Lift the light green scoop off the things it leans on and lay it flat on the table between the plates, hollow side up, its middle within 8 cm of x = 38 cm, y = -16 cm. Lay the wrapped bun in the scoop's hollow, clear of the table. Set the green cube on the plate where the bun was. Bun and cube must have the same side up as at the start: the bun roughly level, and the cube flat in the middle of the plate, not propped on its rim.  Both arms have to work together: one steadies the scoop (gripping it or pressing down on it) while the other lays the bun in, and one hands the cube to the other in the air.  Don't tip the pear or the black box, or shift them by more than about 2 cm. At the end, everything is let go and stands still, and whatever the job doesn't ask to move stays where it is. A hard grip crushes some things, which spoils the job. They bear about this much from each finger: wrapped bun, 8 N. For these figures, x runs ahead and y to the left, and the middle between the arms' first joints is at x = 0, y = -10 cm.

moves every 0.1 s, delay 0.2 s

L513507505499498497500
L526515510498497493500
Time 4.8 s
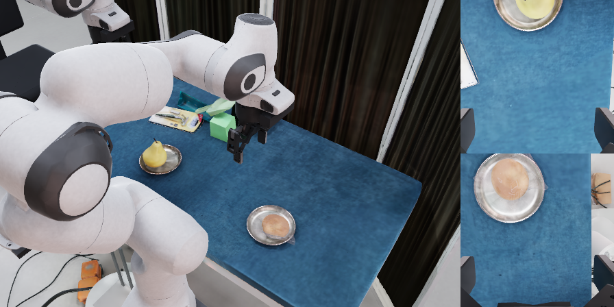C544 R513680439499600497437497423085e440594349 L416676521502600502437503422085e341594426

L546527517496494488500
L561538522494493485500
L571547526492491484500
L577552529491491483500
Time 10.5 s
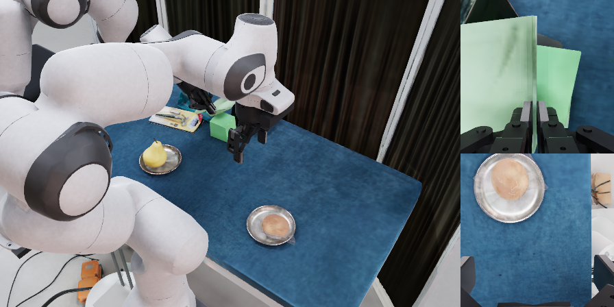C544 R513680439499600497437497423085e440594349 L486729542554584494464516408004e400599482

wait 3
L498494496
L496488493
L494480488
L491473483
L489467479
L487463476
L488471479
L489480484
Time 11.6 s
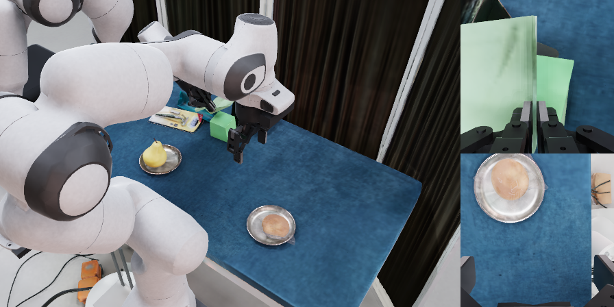C544 R513680439499600497437497423085e440594349 L485724540554584494464517408004e397596479

L490489488
L492495491
L494497493
L496496495
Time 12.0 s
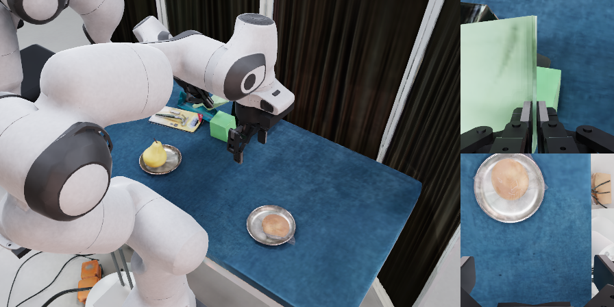C544 R513680439499600497437497423085e440594349 L484719537555584495464517408004e393593476

L497496497
L498496499
L499498500
hold
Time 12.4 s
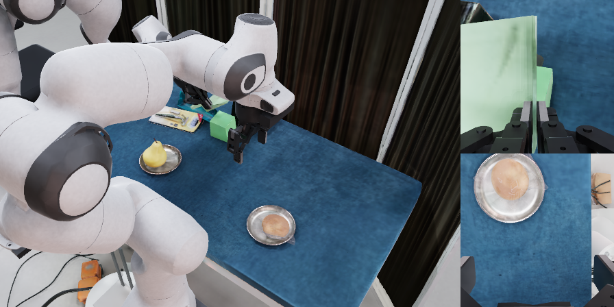C544 R513680439499600497437497423085e440594349 L483718535553584494464516408004e392593474

hold
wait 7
L501504485504503504496
L501506469508507508496
L501508447512510512496
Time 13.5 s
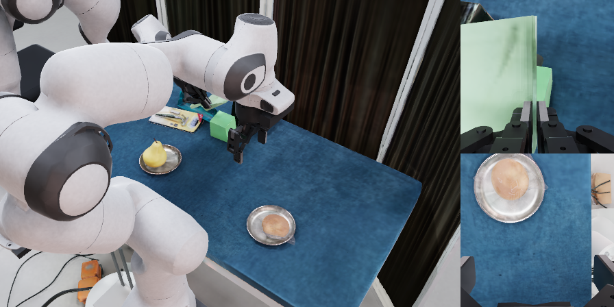C544 R513680439499600497437497423085e440594349 L482718535553585495464517408004e391592473

L501508430515513515496
L499506426516513515496
L496502442513509511496
L493501453511508509496
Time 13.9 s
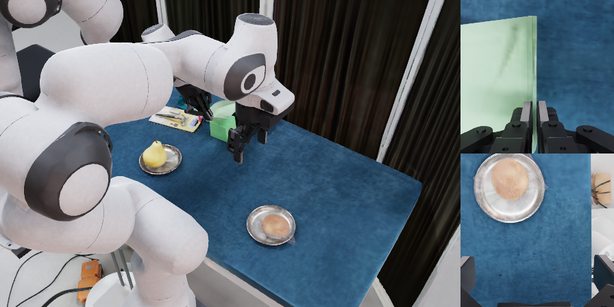C544 R513680439499600497437497423085e440594349 L484722521540592500451521415004e392592469

L490501467509506507496
L490505468509506508496
L492506472508505506496
L494511464509506508496
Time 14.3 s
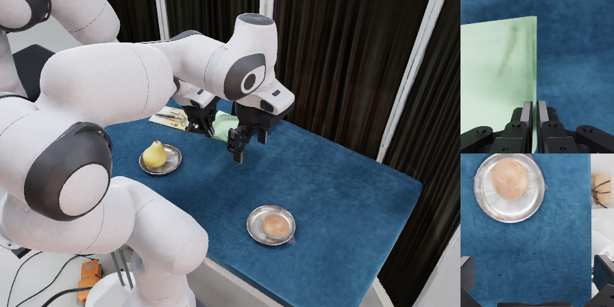C544 R513680439499600497437497423085e440594349 L484724505530595508440525424004e391590464

L495509471507504506496
L496517466507505508496
L496525463508506510496
L497535461510506511496
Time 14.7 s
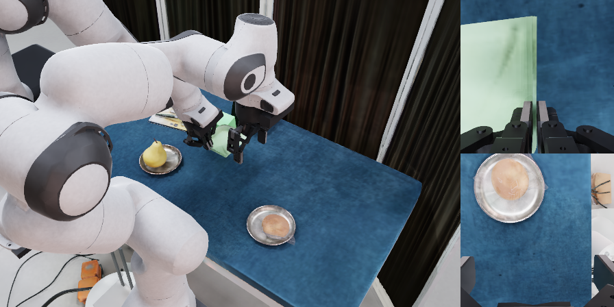C544 R513680439499600497437497423085e440594349 L484726494524596515433528431004e391590462

L500543459511507512496
L503542468511506511496
L506540476510505510496
L508533490508503507496
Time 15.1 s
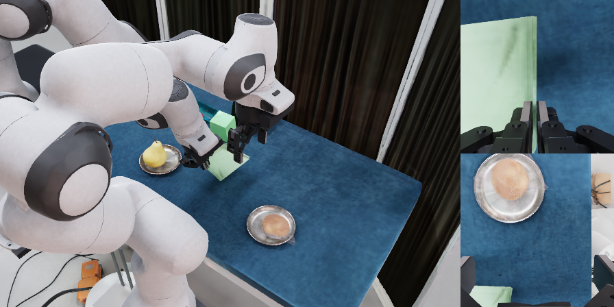C544 R513680439499600497437497423085e440594349 L481735479516596521424526440004e396592458

L508527501505501504496
L507523508504499502496
L506521511503499501496
L506515509
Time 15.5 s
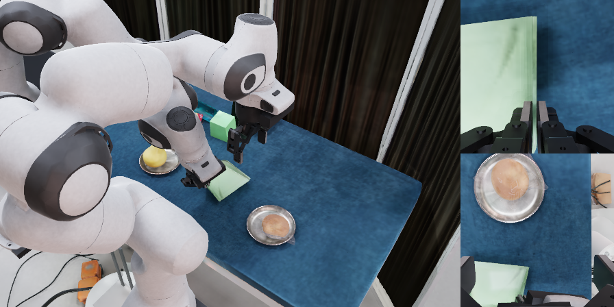C544 R513680439499600497437497423085e440594349 L481743472512596526420525445004e404596454

L507511506
L507507505
L507505504
L506504504
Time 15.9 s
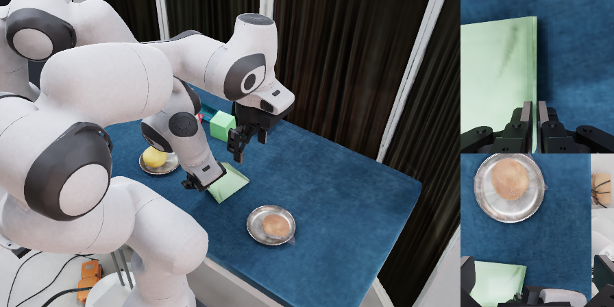C544 R513680439499600497437497423085e440594349 L481747474510596528420525445004e408598453

L505504504
L505504504
L503504502
L502503501
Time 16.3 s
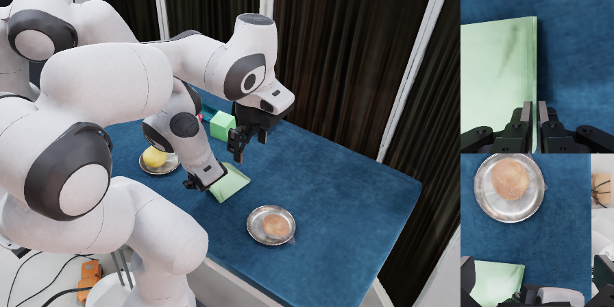C544 R513680439499600497437497423085e440594349 L482748474511595528420525445004e409598453

hold
hold
hold
hold
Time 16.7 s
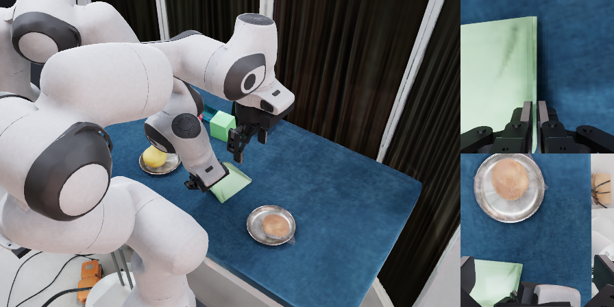C544 R513680439499600497437497423085e440594349 L483748475511595528421525445004e410599453

R503509499498490501500 L499500500500500500514
R506518498495479503500 L499500500500500500514
R511531496492466505500 L498489497500500500513
R515541495490457506500 L497479494
R517548496488451507500 L492466494496500499500
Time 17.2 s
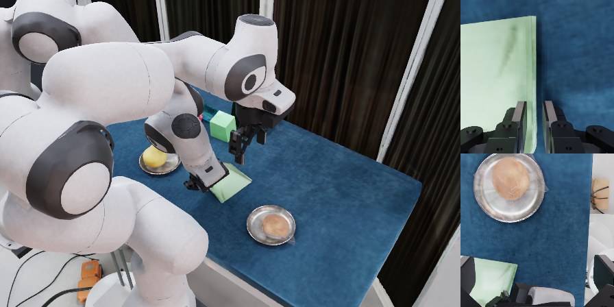C544 R513681439499600496442496419085e440593349 L483749475511595529421525445013e410599453

R518550497487449507500 L487454495492499497500
R518550498487448507500 L481456508484499495533
R519550498487447507500 L475462522478500492533
R519549498488447508500 L474473535476500490531
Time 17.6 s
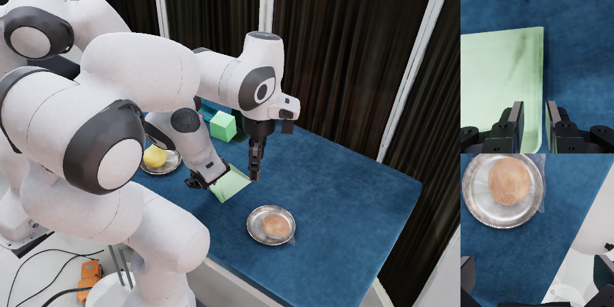C544 R517694436498599483490483402085e450589357 L484743473513596525422525443019e406597454

R519549498488447508500 L474483541476501489522
R517549499487447508500 L476488541478502489514
R512536500491462506500 L481490531482502490505e480494521
R510536501491462506500 L483491533481503488500e481495522
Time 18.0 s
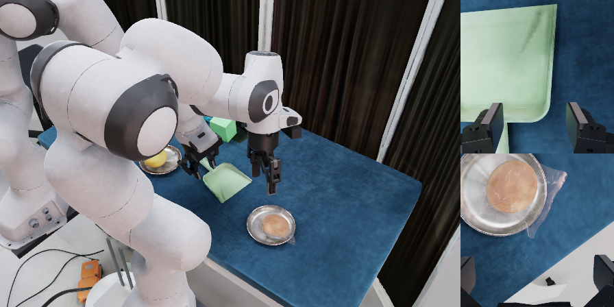C544 R522707435504596472542473413085e460586368 L481737480519598505425517436048e397593462

R509537502490458506500 L484490537479503487500
R509542502489452506500 L486490539476503487500e482498527
R506547504488450507500 L490489540475503486500e484500530
R504549505488449507500 L495488541475502485500
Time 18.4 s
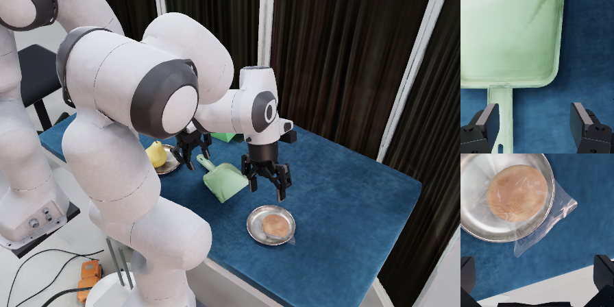C544 R525717435512593466574469441085e466585378 L475737490526596488427512433051e394592468

R503545506489455507500 L499490536477502485500
R502539506490460506500 L501493531478502486500
R501527505493473505500 L504495518485502489500
R501516504496484503500 L507497508491502492500
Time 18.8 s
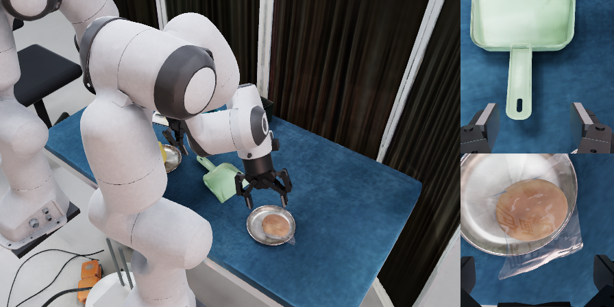C544 R526729436524590464594470486085e471586387 L471735503537587466428503431051e390593477

R501508504498492502500 L509496498495502494500
R502504504499495501500 L510494493497502495500
R502503504499496500500 L509493493498502495500
R502503504500497500500 L508493494499502496500
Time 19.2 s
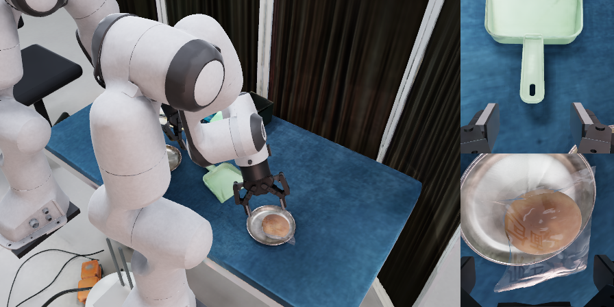C544 R526734436526590464596472502085e473587392 L470736508540582458428500430051e390595484

R502503504 L505494495499502497500
R502503502 L502496497
R502502501 L500497499
R502501501 L499498501
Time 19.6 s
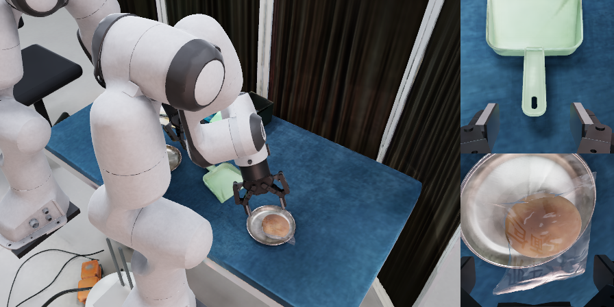C544 R526734437527590465596473504085e473587393 L472735506542580457427501431051e390595484

R502500501 L498498501
L498498501
L498498501
hold
